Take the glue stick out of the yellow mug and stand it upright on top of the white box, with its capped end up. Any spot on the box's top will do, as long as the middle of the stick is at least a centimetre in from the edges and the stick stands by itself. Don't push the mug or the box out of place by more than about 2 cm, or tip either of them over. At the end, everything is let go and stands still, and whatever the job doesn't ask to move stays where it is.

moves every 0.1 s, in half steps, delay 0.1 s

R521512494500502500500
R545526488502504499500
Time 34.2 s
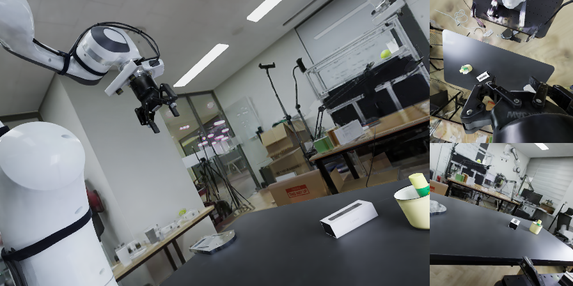C496 R478463433510599494413512547085e415395330

R579546478504508499500
R609560472505510496500
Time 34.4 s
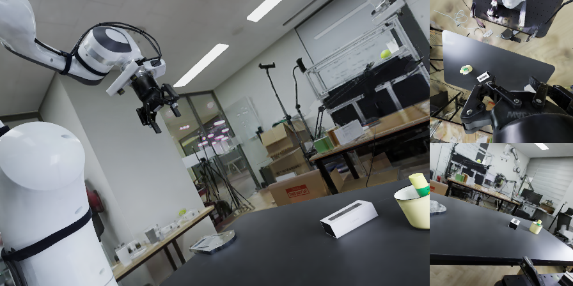C496 R481465432510599494414511549085e416395330

R632576465507514495500
R645584461507516495500
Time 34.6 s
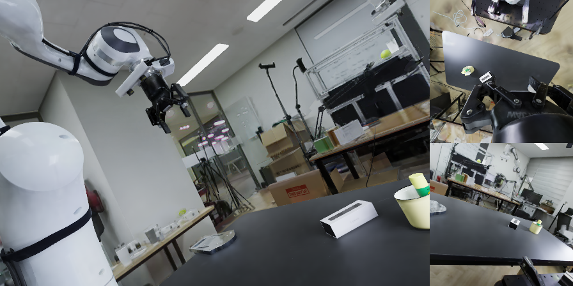C496 R490470430510599495416511553085e418394332

R653590458509518495500
R655590457508520493500
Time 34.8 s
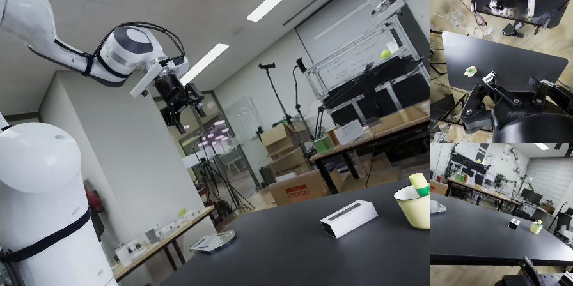C496 R501476427511599497419511558085e420394334

R655590459510522492500
R653590460510524492500
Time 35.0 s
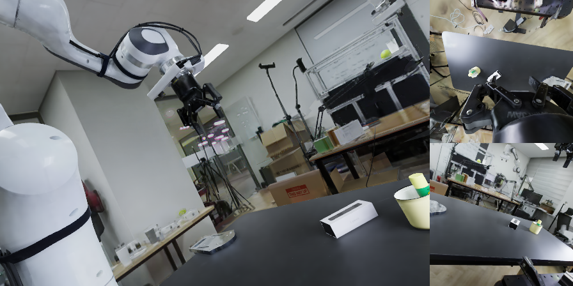C496 R513483423512599499423510564085e424393337

R654590462510526492495
R654590462510526492495
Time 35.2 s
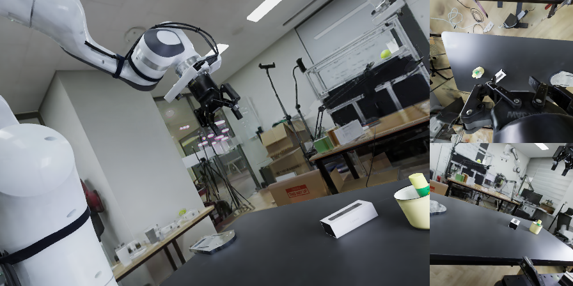C496 R524490420514599501428509569084e429393341

R655592464510528492495
R657592465510530492500
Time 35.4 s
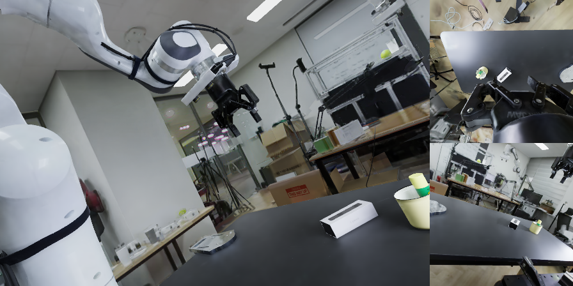C496 R534497417515599502434508574080e435393345

R659590469512530492500
R662592472512532492500
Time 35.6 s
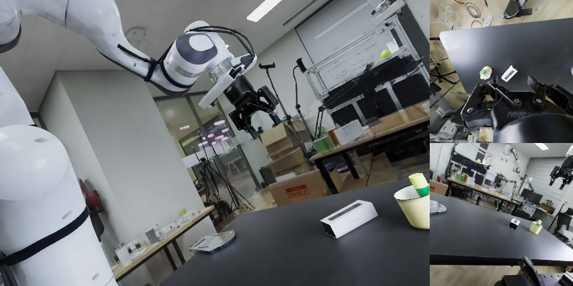C496 R543502414517598503438508578080e440394348

R661594476513532493500
R660598479513532493500
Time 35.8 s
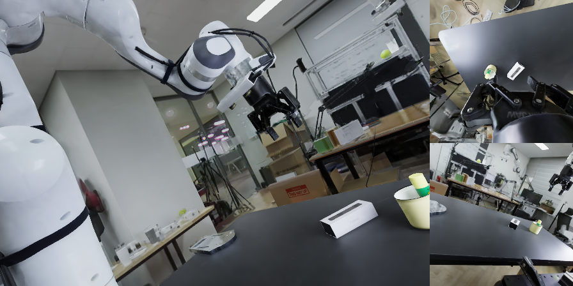C496 R556511410520598505445507584079e450396353

R662602482511530494500
R663604482511528494500
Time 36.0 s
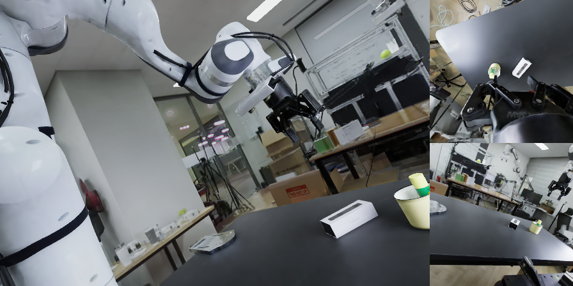C496 R566518407521597506452505588079e459400358

R660608483511526494500
R658612484511522494500
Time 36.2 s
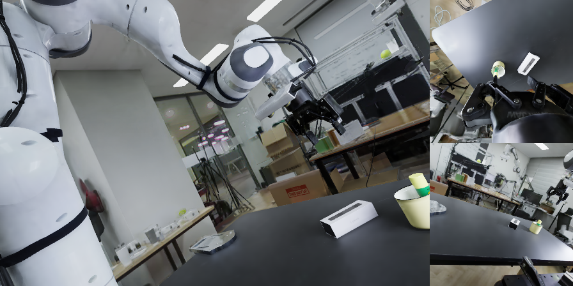C496 R576526405523597507459503591079e468405361

R646610488509516495495
R635608492507512495495
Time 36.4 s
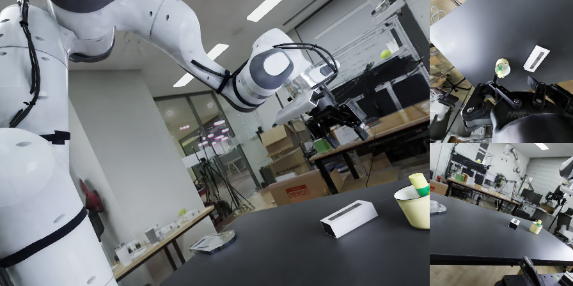C496 R586534403524597507465502594078e476411364

R615598501505506496495
R598590507505502496500
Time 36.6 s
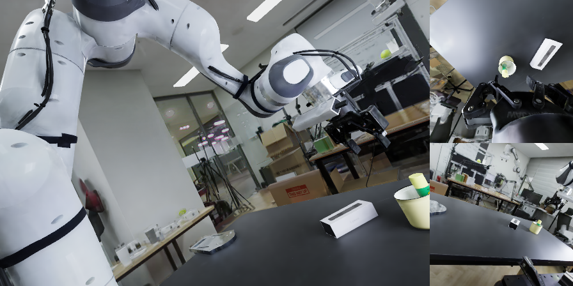C496 R594543401525597506468502595074e484418366

R577574513505498496500
R560562514505498496500
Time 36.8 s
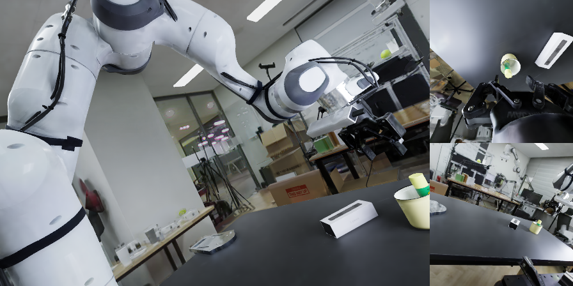C496 R599549401525597506468502595074e489424368

R543538514505498496500
R532516512
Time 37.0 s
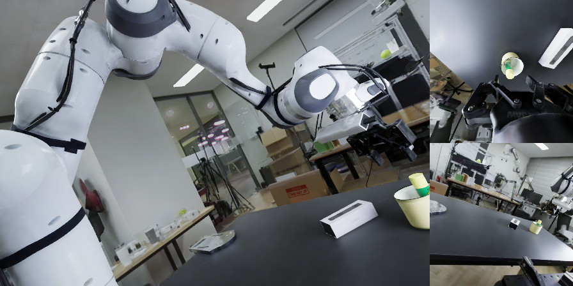C496 R601554401525597506468502595074e492427368

R523500511
R519492510
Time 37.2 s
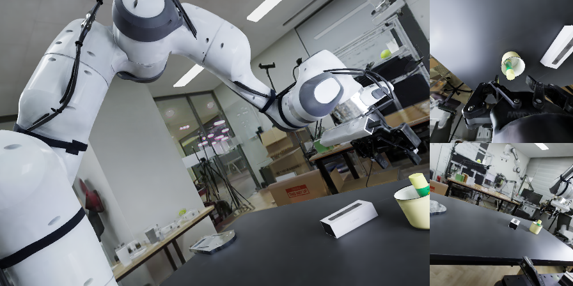C496 R602555402525597506468502595074e493429369

R515492507
R512494504
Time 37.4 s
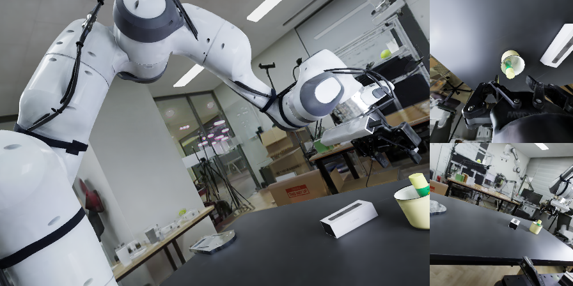C496 R603554403526596508468501595074e493429369

R507500502
hold
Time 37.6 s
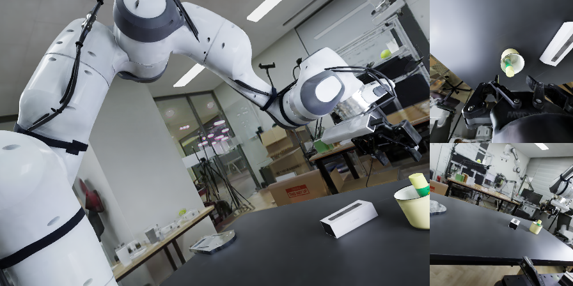C496 R604554403526596508468501595074e493429368

hold
hold
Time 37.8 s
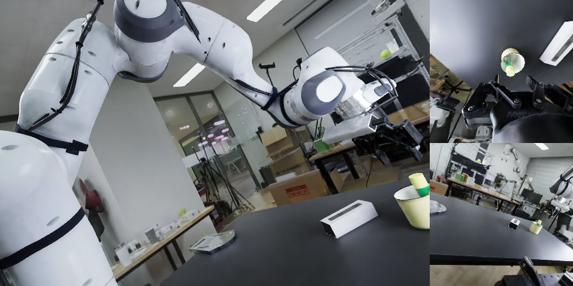C496 R604554403526596509467500595074e493430368

hold
hold
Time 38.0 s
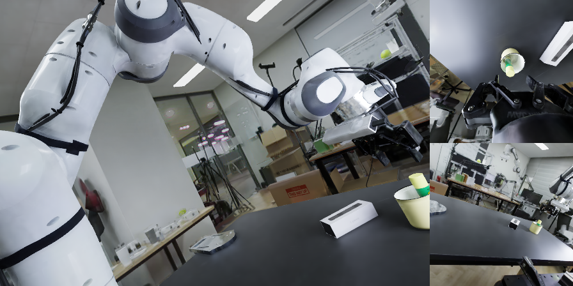C496 R604554403526596509467500595074e493430368

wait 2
R505516502
R511536507
R516550509
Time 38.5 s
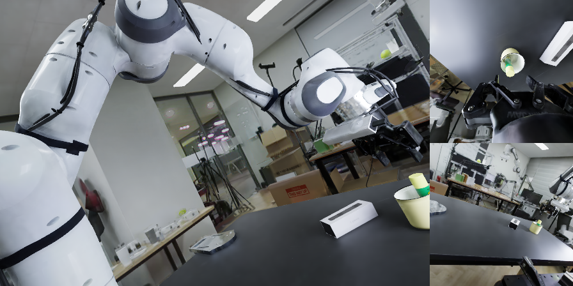C496 R604555403526596509467500595074e494431369

R519556512
R519554512
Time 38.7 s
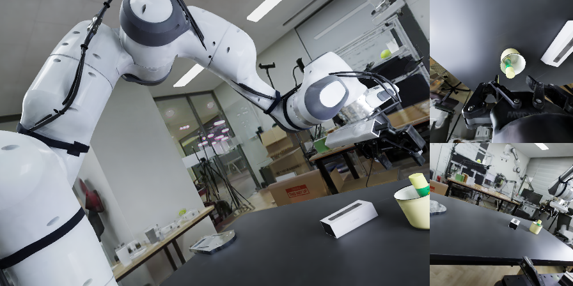C496 R605559404526596509467500594074e496434369

R519544510
R518534508
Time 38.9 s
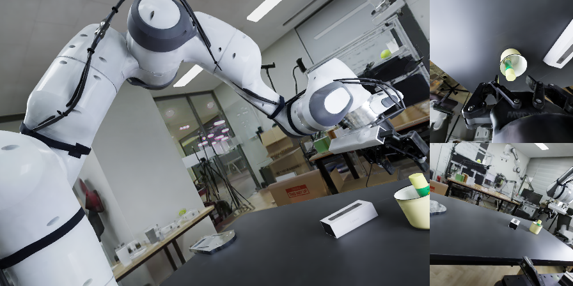C496 R606563404526596508467501594074e497437370

R515526505
R513520506
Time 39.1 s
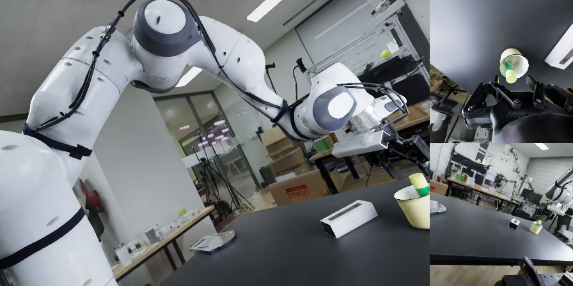C496 R607565405526596508467501594074e498439370

R510514505
R508514504500500500495
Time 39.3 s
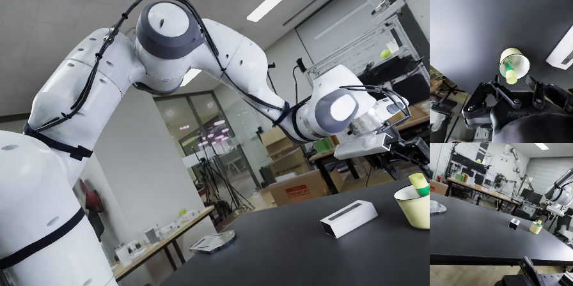C496 R607567405526596508467501594074e499440371

R508516504500500500495
R508516504
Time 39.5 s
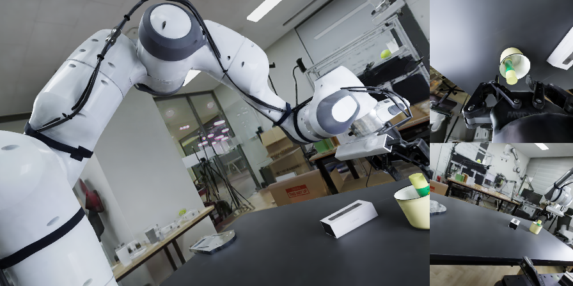C496 R608568405526596508467501594068e499441371

R507512502500500500492
R504506501500502500492
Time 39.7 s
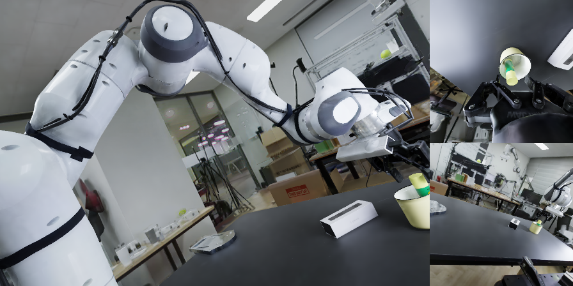C496 R608569405526596508467501594067e499442371

R504502501500502500493
hold
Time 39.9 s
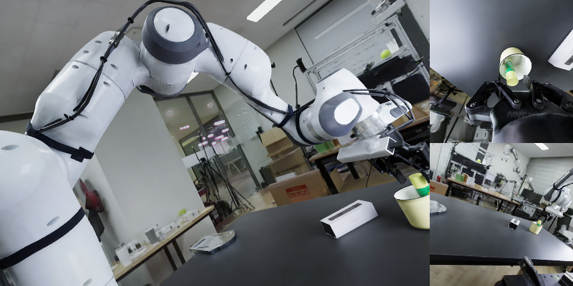C496 R608569405526596508467501594060e500442371

hold
hold
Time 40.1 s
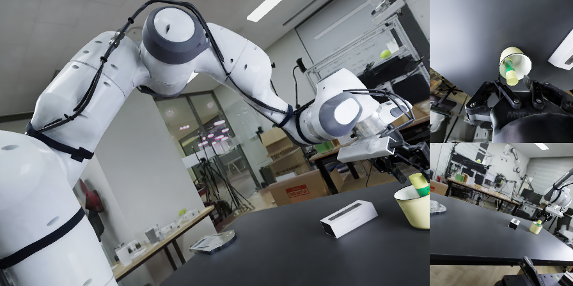C496 R609569405526596508467501594060e500443371

hold
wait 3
R498500501501500502460
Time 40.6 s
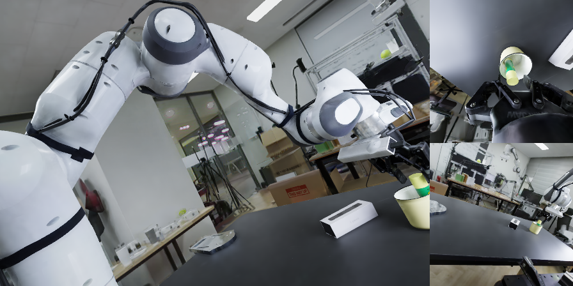C496 R609569405526596508467501594060e500443371

R498500501500500500460
R498500501500500500460
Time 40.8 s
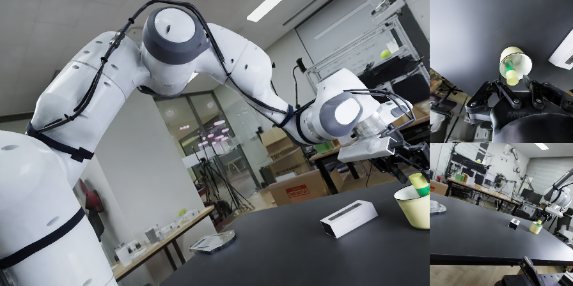C496 R609569405526596508467501594047e500443371

R498500501500500500460
R498500501500500500463
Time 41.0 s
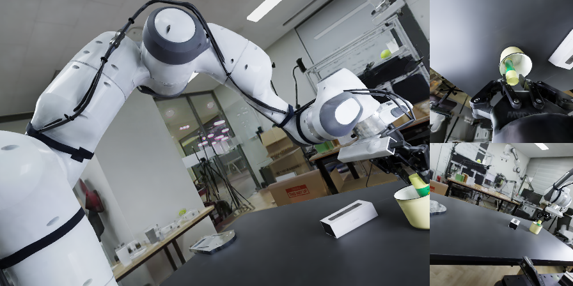C496 R609569405526596508467501594030e500443371

R498500501500500500470
R498500501500500500470
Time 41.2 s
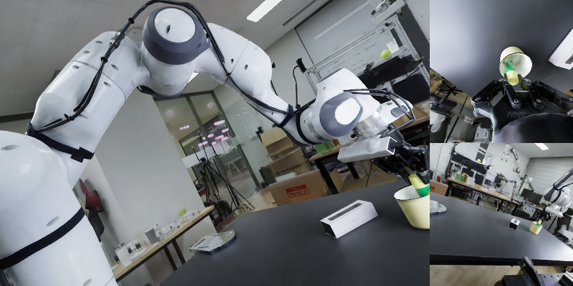C496 R609569405526596508467501595030e500443371

R497500499500500500470
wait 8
R497480499
R498460501
R497426499
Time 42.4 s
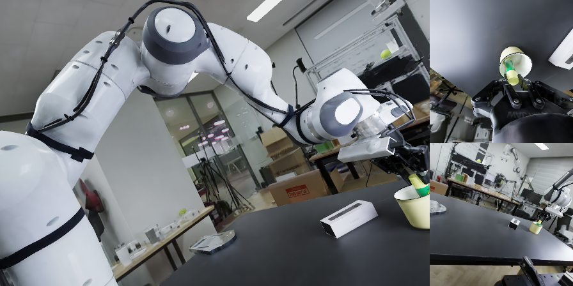C496 R609569405526596509467501595030e500442371

R497396499
R490362497
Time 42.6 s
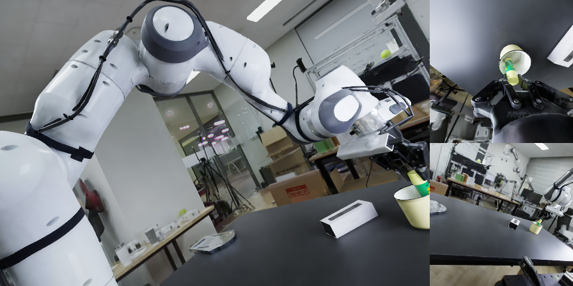C496 R610564406528596509467500594030e499440370

R485342493
R464342513498494505490
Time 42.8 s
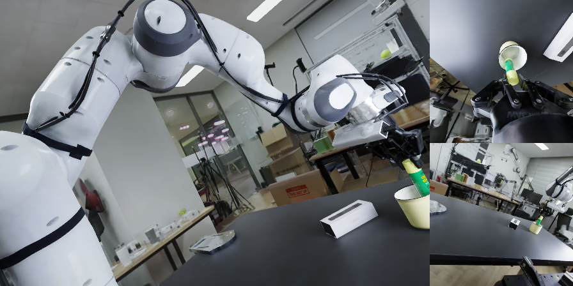C496 R611554407528596510467500594030e496435369

R444350533497488503490
R414402569497482503490
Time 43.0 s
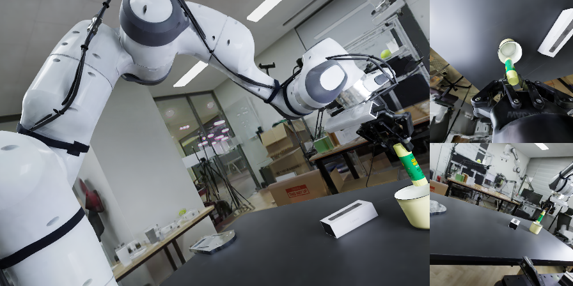C496 R610542409527596510465500594030e492429369

R392450601497478503490
R379490618497474503490
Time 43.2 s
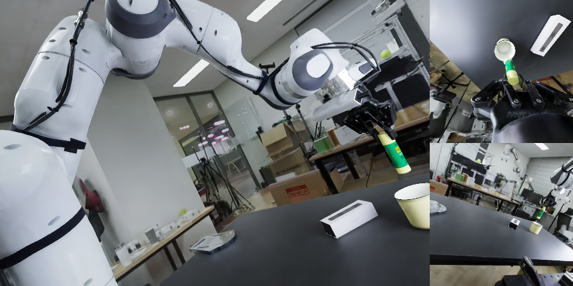C496 R605536416527596512460500592030e488424370

R379510620497474503490
R393518611498474501490
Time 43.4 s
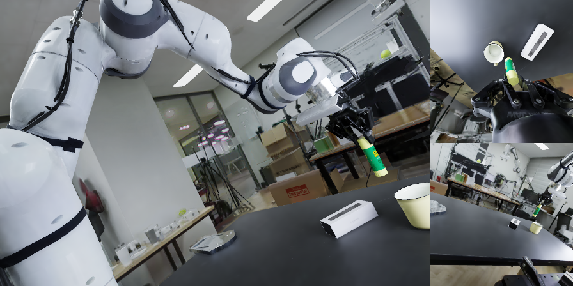C496 R595538427524596513453500588030e485422372

R406522600499476498490
R423530581499482498490
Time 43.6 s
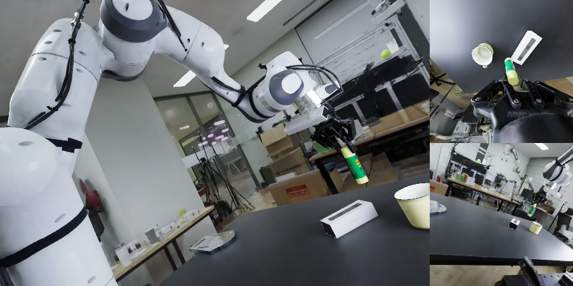C496 R587540437523596515447499585030e484422375

R435538568499484498490
R451544554499490496490
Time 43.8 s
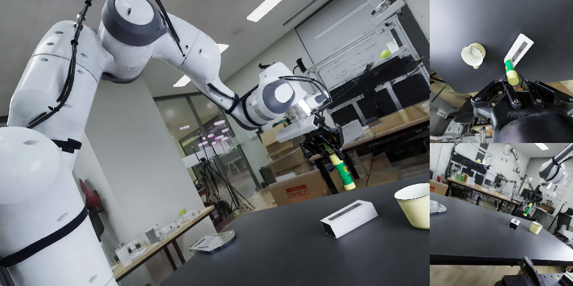C496 R581543443521596516443499582030e482422377

R465550544499492496490
R478550533
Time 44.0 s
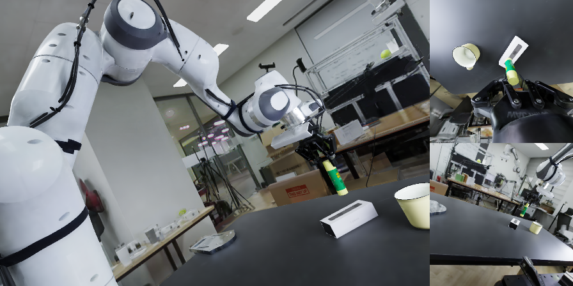C496 R578545446521596516441499581030e482423378

R487546528
R497528516
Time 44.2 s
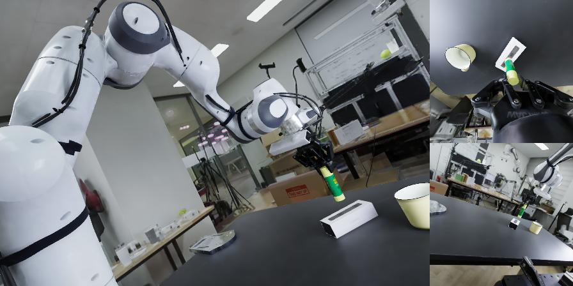C496 R575550449521596516440500580030e482425380

R505512509
R510500505
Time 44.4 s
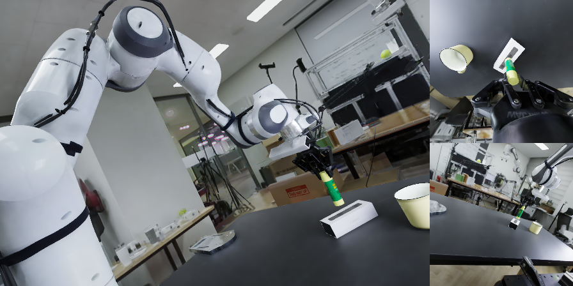C496 R574553450521596516440500580030e483426382

R513494502
R513494502
